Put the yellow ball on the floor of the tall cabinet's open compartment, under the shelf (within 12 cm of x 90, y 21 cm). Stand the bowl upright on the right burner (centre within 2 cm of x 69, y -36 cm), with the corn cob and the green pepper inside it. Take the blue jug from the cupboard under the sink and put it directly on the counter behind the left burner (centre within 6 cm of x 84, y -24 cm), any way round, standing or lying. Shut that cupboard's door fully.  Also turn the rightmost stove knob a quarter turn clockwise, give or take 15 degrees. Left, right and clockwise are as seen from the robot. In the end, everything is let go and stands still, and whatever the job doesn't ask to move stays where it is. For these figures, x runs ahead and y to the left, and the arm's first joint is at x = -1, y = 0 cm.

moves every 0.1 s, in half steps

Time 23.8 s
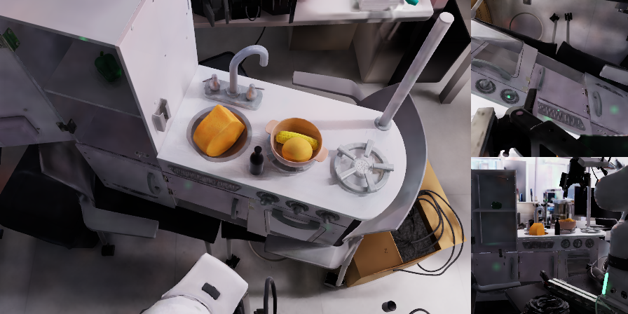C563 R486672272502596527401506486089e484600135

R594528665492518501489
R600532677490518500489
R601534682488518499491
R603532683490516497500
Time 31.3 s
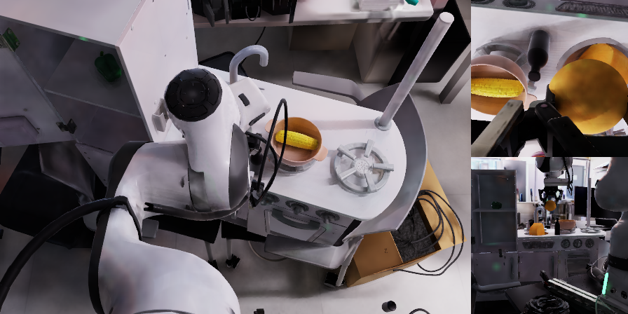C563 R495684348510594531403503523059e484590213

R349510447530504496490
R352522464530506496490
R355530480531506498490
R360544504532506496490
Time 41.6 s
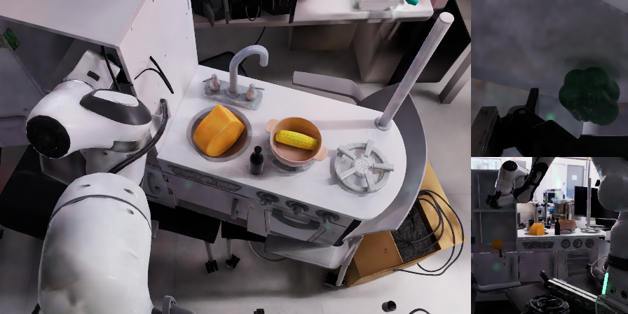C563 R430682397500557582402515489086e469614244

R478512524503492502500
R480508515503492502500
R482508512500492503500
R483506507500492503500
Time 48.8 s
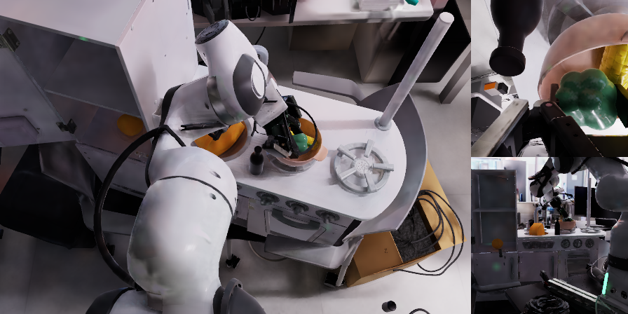C563 R534709359551584481534500594053e482629255

R502494504
R502494504
R502494504
R502494504
R503494502
R503494502
R503494502
R503492502500500497514
R503488502498500499510
R502488501498500499510
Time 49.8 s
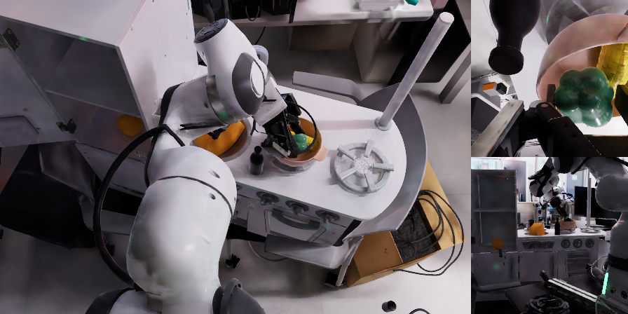C563 R534708359552584481534500594058e482629255

R500488500
R494462501
R488434504497496500500
R476422517494478508489
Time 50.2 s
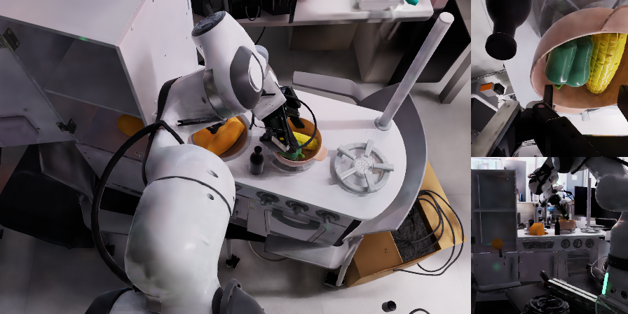C563 R533703362552584484533498595061e482628255

R468420528491458516489
R466438535491446520483
R468458538490440525491
R474476543493436527484
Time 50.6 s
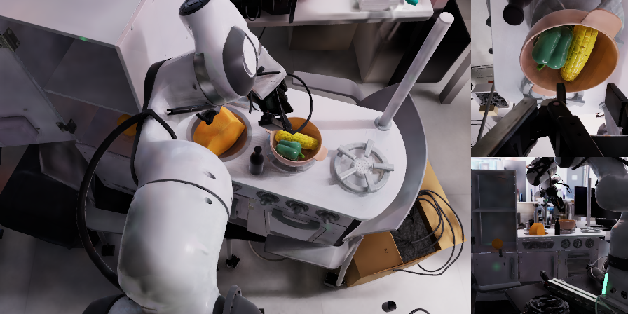C563 R527692368548588494508502600041e482624253

R478488545492436529491
R478494541494440530485
R478494538495444528491
R482496532497456522494
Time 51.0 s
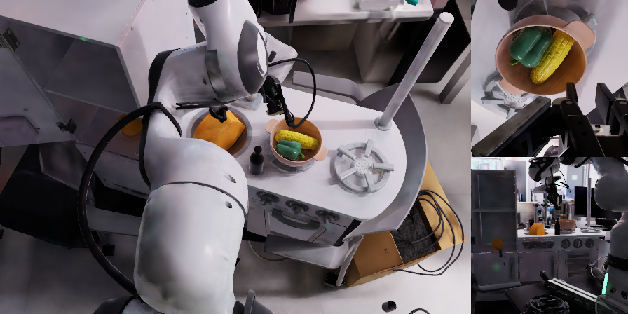C563 R524690374538592505479504598024e485623252

R487498525497466518500
R491502516498478513500
R494506508497486510500
R498508506497492508500
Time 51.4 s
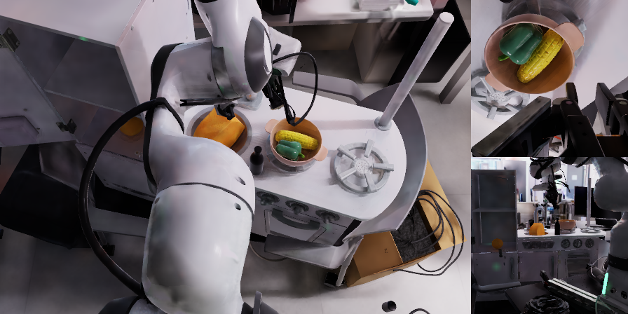C563 R522688376534594508469503595024e487623252

R499510504497494508500
R500510503497496508500
R503512502497496508500
R504512501498498506500
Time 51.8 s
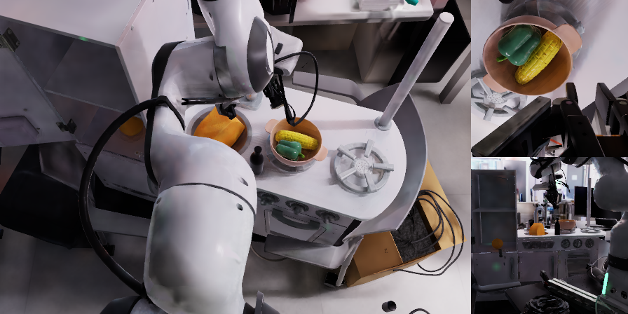C563 R522688377532595508467503594024e487623252

R503510502
R500508503
R498504503
hold
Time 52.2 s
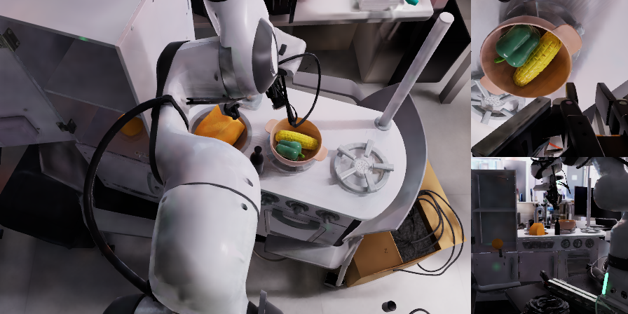C563 R522690377530595508466503594024e488624252

hold
R501498496
R501498496
R499498494
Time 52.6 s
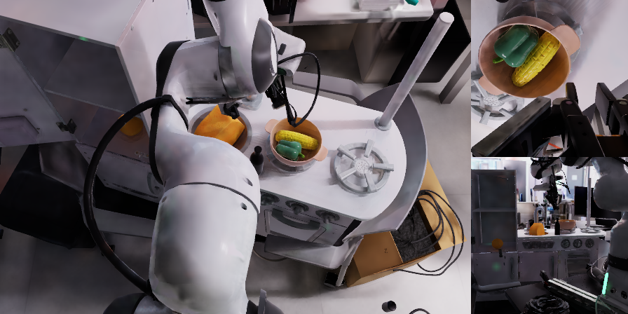C563 R522690377530595508466503594024e488624253

R501498496
R501498496
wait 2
R507524500497502490494
R516548502494506484494
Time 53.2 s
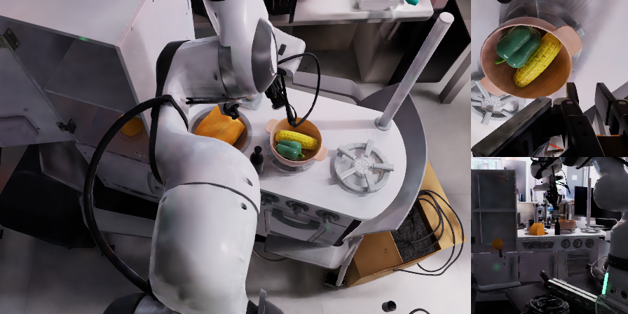C563 R522691377530595507467504594021e488625253

R525572506493508478495
R532584510494508474500
R535580513496508478500
R537570517501506481500
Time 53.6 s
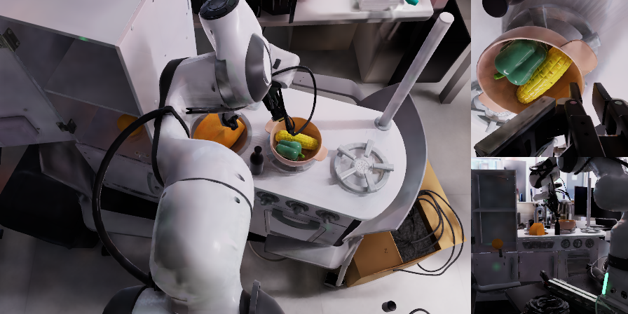C563 R525703376536593501470511595018e487631256

R536552518503504485500
R537540521506502487500
R529526521508500489500
R527520521509500491500
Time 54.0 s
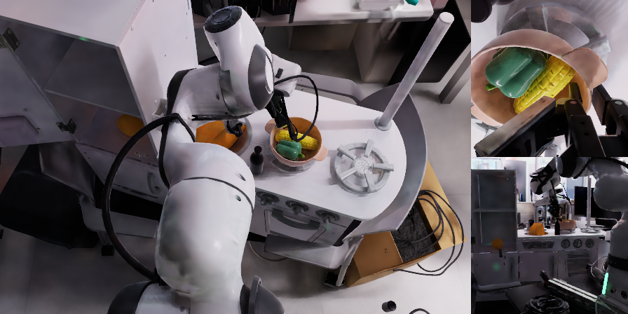C563 R528710376538592499470513595018e487634258

R523514519509500491500
R520512517507502493500
R517508517507502493500
R516504516507500493500
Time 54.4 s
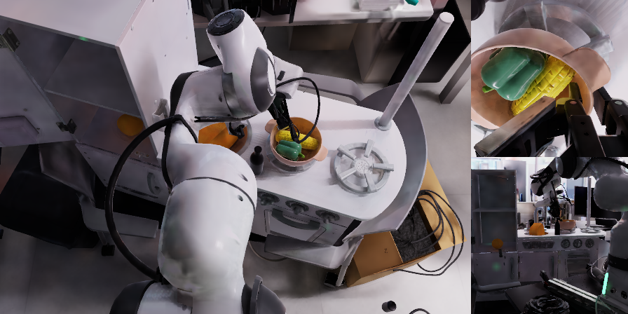C563 R529711376538592500471513595018e488635258

R514502518507500493500
R514502518507500493500
R513500516507500493482
R510498514506500492482
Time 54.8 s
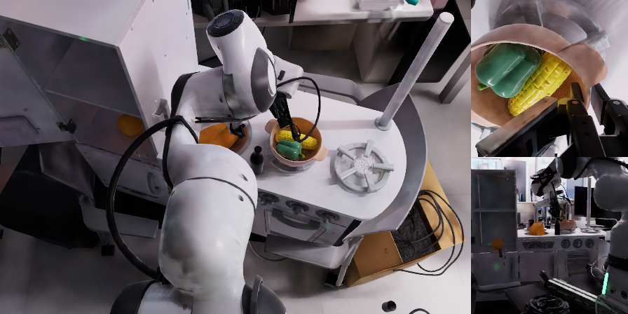C563 R530711377540592501471511595011e488635258

R506498509503500495485
R502498504502500497494
R500498503501500498495
R500498503501500498495
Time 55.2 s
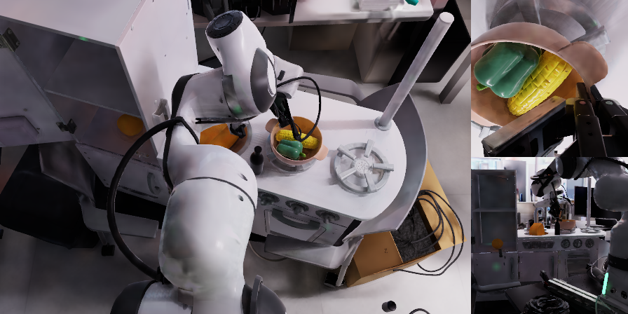C563 R531711378541591502471511595006e488636258

hold
hold
hold
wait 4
R500472500
